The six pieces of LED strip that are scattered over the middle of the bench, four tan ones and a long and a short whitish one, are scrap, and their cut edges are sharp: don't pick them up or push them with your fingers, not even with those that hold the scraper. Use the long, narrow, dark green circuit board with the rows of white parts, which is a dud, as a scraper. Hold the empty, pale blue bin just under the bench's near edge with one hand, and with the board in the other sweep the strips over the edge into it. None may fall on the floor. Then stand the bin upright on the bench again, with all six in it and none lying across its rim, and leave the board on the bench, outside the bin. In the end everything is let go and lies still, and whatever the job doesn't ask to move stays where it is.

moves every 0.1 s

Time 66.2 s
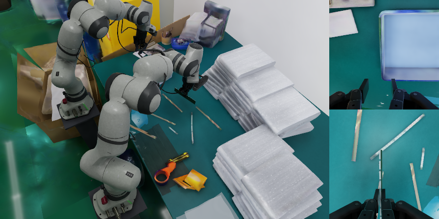C554 R532758464493599492434489425006e472650376 L451762572478596481567501426044e408647493

hold
hold
L499504499500500500488
L498508498500500500488
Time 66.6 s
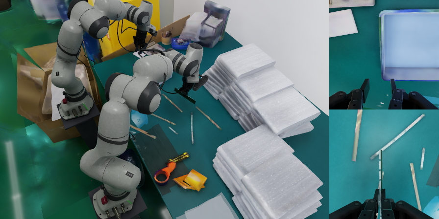C554 R533758464493599492434489425006e472650376 L451762572477595481567501426036e409647493

L495517496500500499491
L495523494
L493531492
L492535492
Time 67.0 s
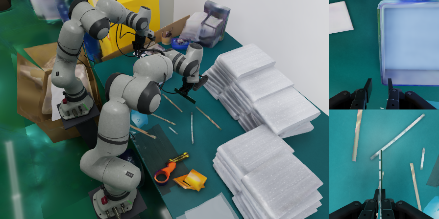C554 R533758464493599492434489425006e472650376 L448770570477595481567501426031e409647493

L492537493
L493535493
L496527494
L497521495
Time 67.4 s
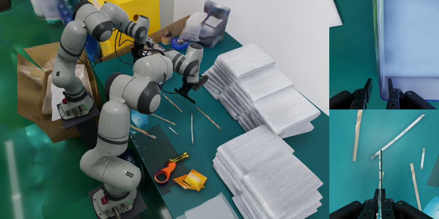C554 R533758464493599492434489425006e472650376 L445784567477595481567501425031e413651494

L499513498
L499509499
L501505499
L501503499
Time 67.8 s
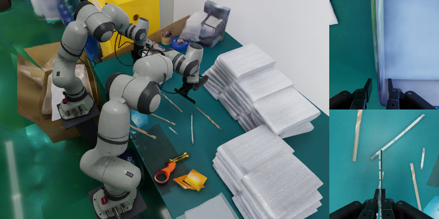C554 R533758464493599492434489425006e472650376 L444787566477596481567501425031e414652494

hold
hold
hold
hold
hold
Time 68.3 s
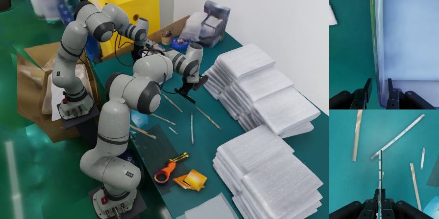C554 R533758464493599492434489425006e472650376 L444788566478596481567500426031e414652494

hold
hold
L500500500500499500468
L500499500500499500468
L500499500500500500471
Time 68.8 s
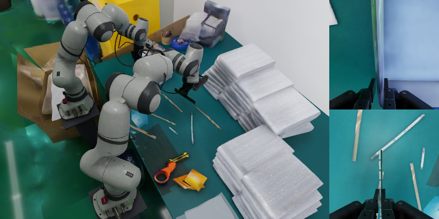C554 R533758464493599492434489425006e472650376 L444788566478596481567500426013e414652494

L500499500500500500482
L500499500500500501491
L499500500500500501494
L499494500500500501494
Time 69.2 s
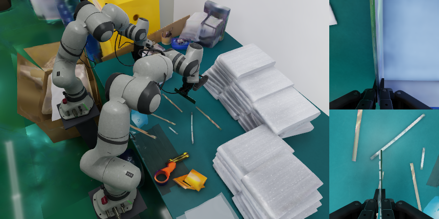C554 R533758464493599492434489425006e472650376 L444788566478596481567500426006e413651494

L499489500500500500494
L500481493
L499477485
L499477470500502501494
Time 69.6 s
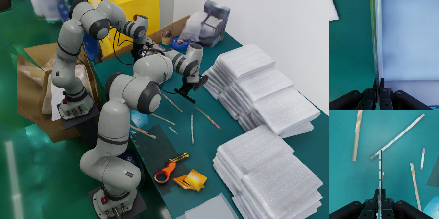C554 R533758464493599492434489425006e472650376 L444781562478596481567500426006e408646492

L498478462
L498484450500503500494
L496489444501503500494
L496495439501503500494
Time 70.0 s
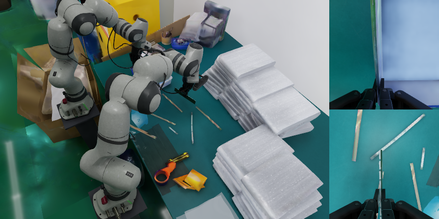C554 R533758464493599492434489425006e472650376 L444775544477595481564501423006e397638485

L497496438501503500494
L498495439501503500494
L497495439501503500494
L498495438501503499494
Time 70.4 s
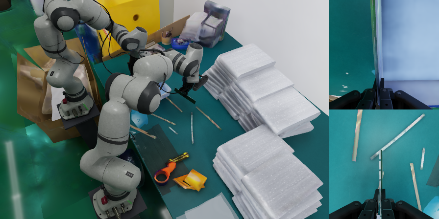C554 R533758464493599492434489425006e472650376 L443773515475595483560502420006e381631482

L497496439501503499494
L495496440501503500494
L493497440
L491498440500502500494
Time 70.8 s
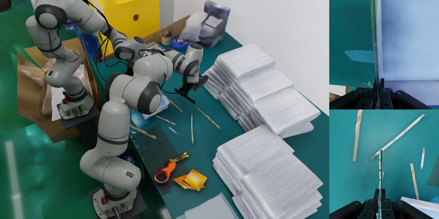C554 R533758464493599492434489425006e472650376 L440772490474595485556503417006e371629482

L488498439500503499494
L487499438
L486499438500502500494
L486499439
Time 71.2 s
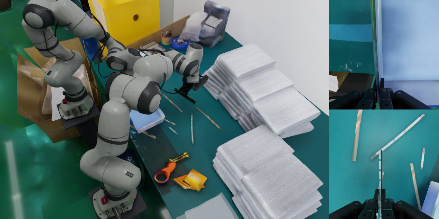C554 R533758464493599492434489425007e472650376 L435772465473595487553503415006e364629480

L487499438500502500494
L485499440
L482499441500502500494
L477499448
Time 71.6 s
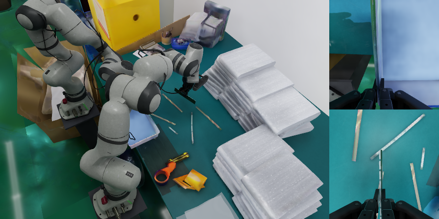C554 R533758464493599492434489425007e472650376 L429772444472595488550504414006e363628478

L473498452
L465499461
L460499465500500499494
L455499470
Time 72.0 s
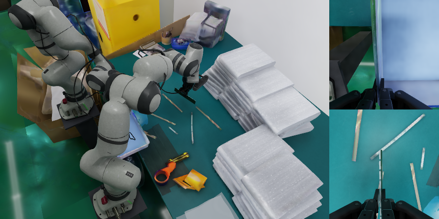C554 R533758464493599492434489425007e472650376 L415771427472595489550505413006e357628479

L454499471
L458504475
L463508477
L472517482
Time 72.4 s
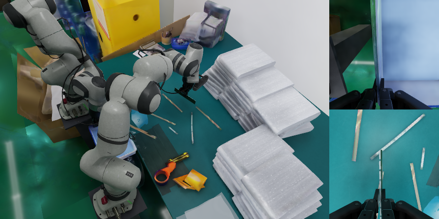C554 R533758464493599492434489425007e472650376 L396774416473596489550505413006e352629481

L479523485
L490534491
L496540494
R498504503 L500543497
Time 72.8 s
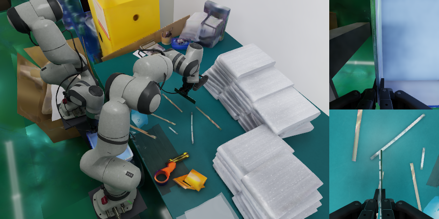C554 R533758464493599492434489425007e472650376 L392785414473596490550505413006e362628470

R496508507 L501543497
R492517514 L501543496
R489522520 L502544496
R485531527 L503541497499499500494
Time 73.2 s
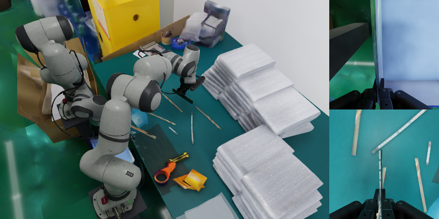C554 R529766470493599492435489425007e472655381 L391805414472596490550505414006e379636444

R483536532 L506537499498498500494
R483540531 L513526502498494499494
R485539529 L517519505498490498494
R490534522 L521507507498487498494
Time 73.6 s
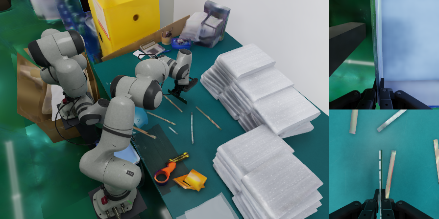C554 R522782482493599492435489425007e472665391 L396816415475596485559503420006e390644434

R492530518 L524500509498484499494
R496523510 L525495510499485499494
R498518505 L521494508498487499494
R499510501 L513495504499492499494
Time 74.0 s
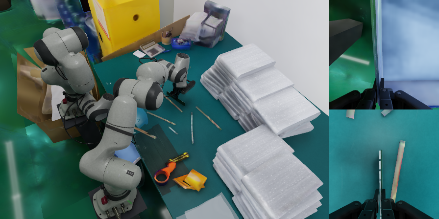C554 R520791485493599492434489425007e473673395 L406814419480596479574501433006e393644438

R499507501 L508497503499495499494
R499502501 L504498501
hold
hold
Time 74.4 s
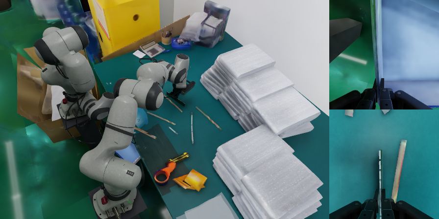C554 R520793486493599492434489425007e473673395 L407814420481596478576500435006e393643439

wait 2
R500501500
R500502500
R500503500
R500504500
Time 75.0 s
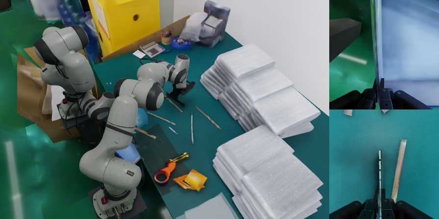C554 R520793486492599492434489425007e474674395 L407814420481596478576500435006e393643439

R501503500
R501503500
R500503501
R500503501
R500504501
R500505500
R500505500
R500506501
R500507501
R500508500
R500500500
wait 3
R498500498
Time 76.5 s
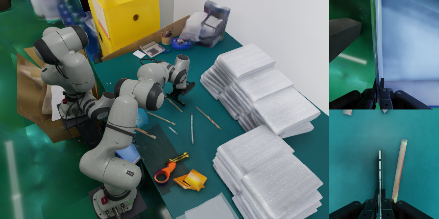C554 R520794486492599492434489425007e473674395 L407814420481596478576500435006e393643439

R497499496500499500493
R493499491500497500493
R490499488500495500493
R487500484500494499493
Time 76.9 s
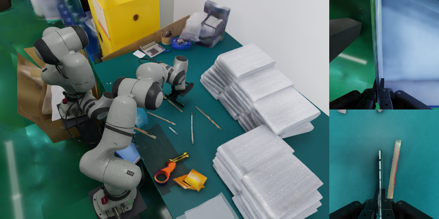C554 R517794482493599492438489422007e472670393 L407814420481596478576500435006e393643439

R486500481500494499493
R487500480500494499493
R488499480500494500493
R488499480500494500493
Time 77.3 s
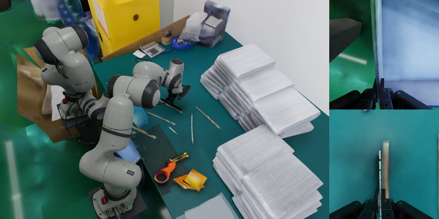C554 R512794475494599491445489417007e470663390 L407814420481596478576500435006e393643439

R488500480500495500493
R488500480
R488500480
R488499480500501499493
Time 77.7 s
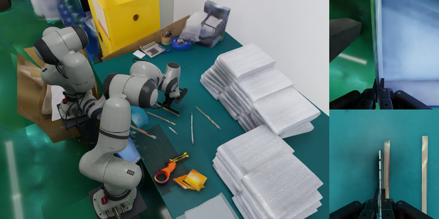C554 R507794468494599491448489416007e468658386 L407814420481596478576500435006e393643439

R488499480500503499493
R488499480500504499493
R489500480500504500493
R488500480500504500493
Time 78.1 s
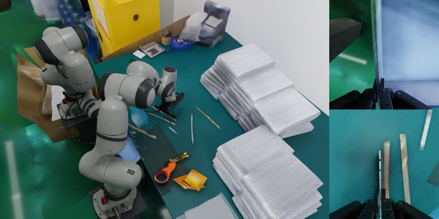C554 R501794459494599491443489419007e465652382 L407814420481596478576500435006e393643439

R487500481500504500493
R486499481500504499493
R486499481500505500493
R487499481500505500493
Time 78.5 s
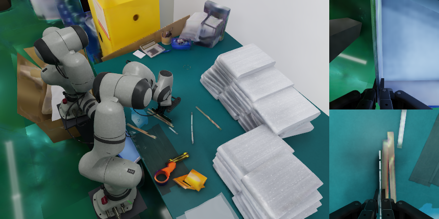C554 R496794451493599491438489422007e462648377 L407814420481596478576500435006e393643439

R487499482500506500493
R485500483500507499493
R484500483500507500493
R485500483501507500493
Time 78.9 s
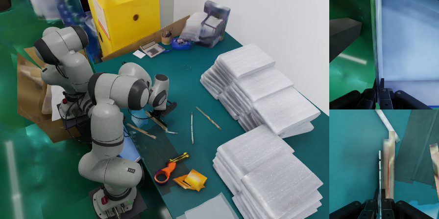C554 R489794444492599492431489429007e460644373 L407814420481596478576500435006e393643439

R485499483501508500493
R483499484500508499493
R482499485500508500493
R483500486500507500493
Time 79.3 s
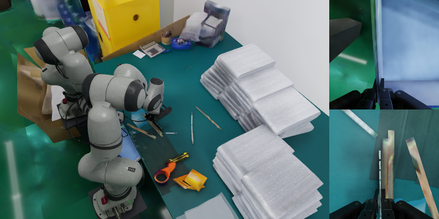C554 R483794438491599493423489437007e457641369 L407814420481596478576500435006e393643439

R484500485500507500493
R482500486500506500493
R481499487500505500493
R481499487500505500493
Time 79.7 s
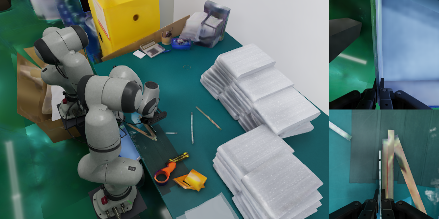C554 R476794433491599494419489443007e455639366 L407814420481596478576500435006e393643439

R481499487500504500493
R480500488500503500493
R481500488500503500493
R488500493
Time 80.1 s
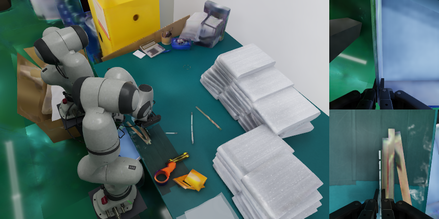C554 R468794428491599494416489447007e453636362 L407814420481596478576500435006e393643439

R490499494
R491499494500502500493
R487499492
R491500495
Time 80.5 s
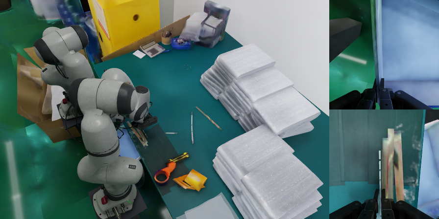C554 R464794425491599494415489449007e451636361 L407814420481596478576500435006e393643439

R494500497
R496500497500501500493
R493500496
R492500496501502500493
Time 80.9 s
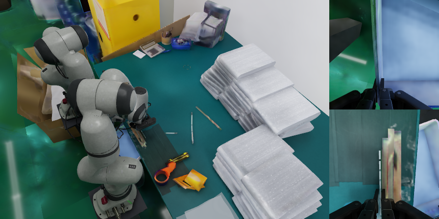C554 R462794424491599494414489449006e451635360 L407814420481596478576500435006e393643439

R495499497
R496500497
R496499497
R496500498
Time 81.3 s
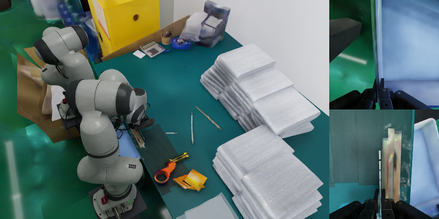C554 R460794423491599495414490450006e450635359 L407814420481596478576500435006e393643439

R498500499
R500500500
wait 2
R498500500
R497500499
R493500496
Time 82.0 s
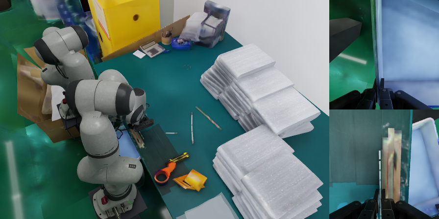C554 R459794422491599495414489450006e450635358 L407814420481596478576500435006e393643439

R490500494
R487499493
R486499493
R485499492
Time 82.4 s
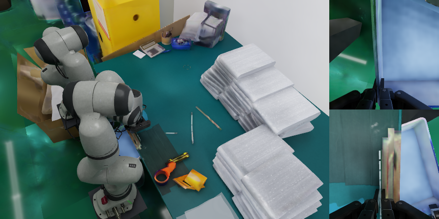C554 R454794419491599495414489450006e449634357 L407814420481596478576500435006e393643439

R485500491
R491500495
R493500496
R493499496
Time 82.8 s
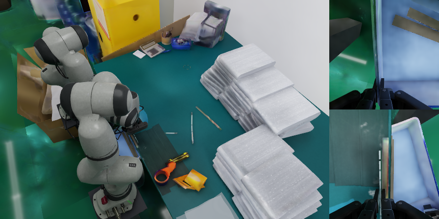C554 R450794417491599495414490450006e448633355 L407814420481596478576500435006e393643439

R490499495
R493499497
R495500498
R495500497
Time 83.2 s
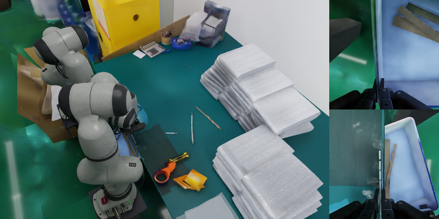C554 R448794416491599495414490450006e447633354 L407814420481596478576500435006e393643439

R493500496
R495500497
R497500498
R497500498
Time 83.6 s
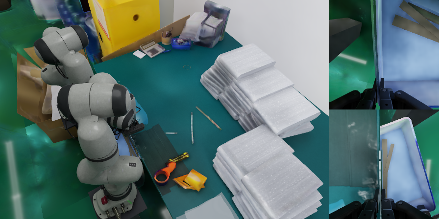C554 R446794415491599495414490450006e447633354 L407814420481596478576500435006e393643439

R497500499
R498499500
hold
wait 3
R502495500
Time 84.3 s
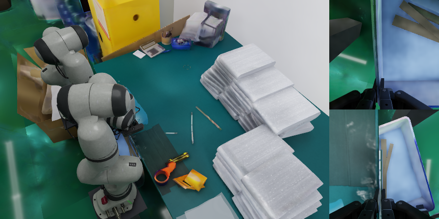C554 R446793415491599495414490450006e447632353 L407814420481596478576500435006e393643439

R504491501
R515487503
R524487505
R539487509499499500493
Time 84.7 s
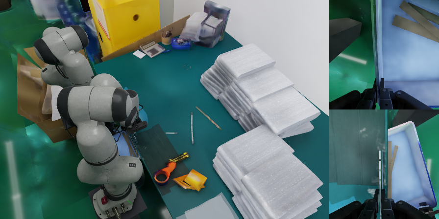C554 R452789417491599495414490451006e449631349 L407814420481596478576500435006e393643439

R546487512
R555492515499498500493
R559498516500497500493
R561502517500497500493
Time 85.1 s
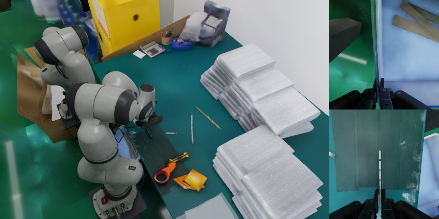C554 R472785422491599495415490449006e453632350 L407814420481596478576500435006e393643439

R561502517499497500493
R559500517
R559500518499498500493
R561501517500497500493
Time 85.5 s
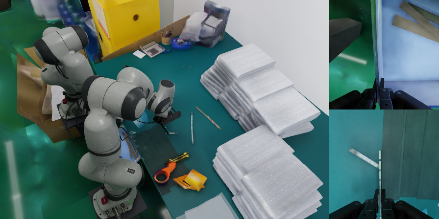C554 R500785429492599494417490446006e461637361 L407814420481596478576500435006e393643439

R560501517
R560501517500498501493
R559501518
R560501518499498500493
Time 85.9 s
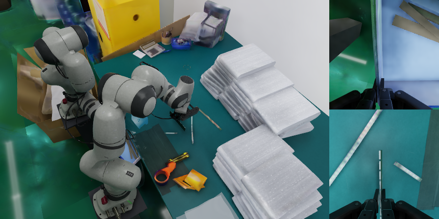C554 R525785436492599495418490444006e469644369 L407814420481596478576500435006e393643439

R560501518499497500493
R560501517500497501493
R561501517
R561501518500498501493 L501500498
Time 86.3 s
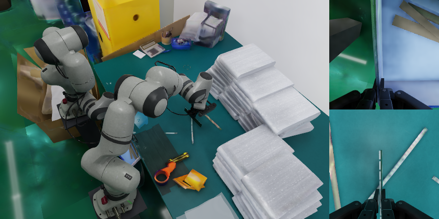C554 R550785443492599494420490441006e480655377 L407814420481596478576500435006e393643439

R560501519499497500493 L502500496
R554503518 L505500491
R549505515500498501493 L506501488
R538510511 L509501484
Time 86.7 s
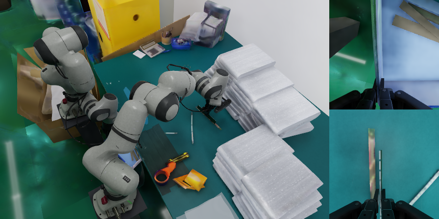C554 R571786449492599494421490439006e491669382 L409813416481596477576500435006e393644438

R530513510 L509502482
R517514506 L509501483
R509513504 L507501486
R503510501 L505501492
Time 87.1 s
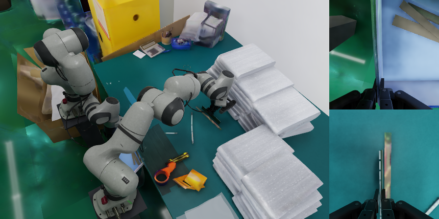C554 R577791451492599494422489439006e496678384 L413813410481596477576500435006e393645437

R502508501 L504501495
R501504501 L501502498
R501502501
hold
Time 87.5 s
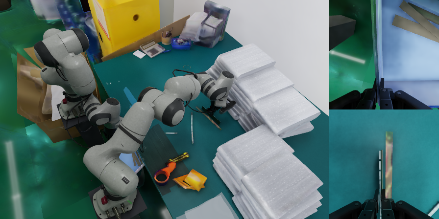C554 R577793451491599494422489439006e497679384 L414814408481596478576500435006e394645436

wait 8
R500502500
R500503500
R500503500
R500502500
R500502500
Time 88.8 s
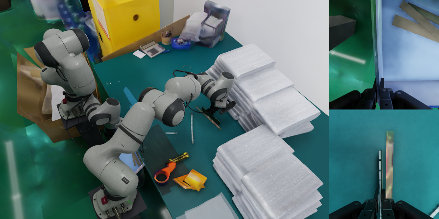C554 R577794451491599494422489439006e497680384 L413814408481596478576500435006e394645436

R500503500
R500503500
R500504500
R500505500
R500500500
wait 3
R498500499
R497499497
R492499494
R488499491
R485499489
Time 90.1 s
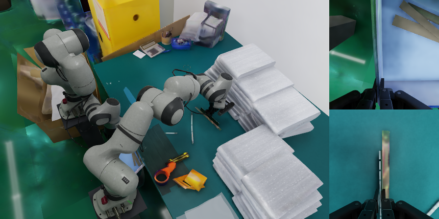C554 R575794450491599494422489439007e496677384 L413814408481596478576500435006e394645436

R484499487499501499493
R484499486
R484499486
R484499486500501500493
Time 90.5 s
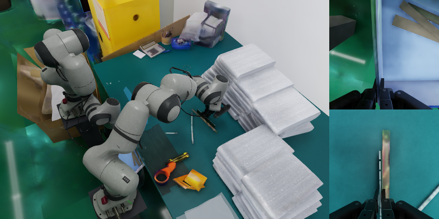C554 R568794444491599494421489439007e492669382 L413814408481596478576500435006e394645436

R484499486
R484499487500502500493
R483500488
R483500487500502499493
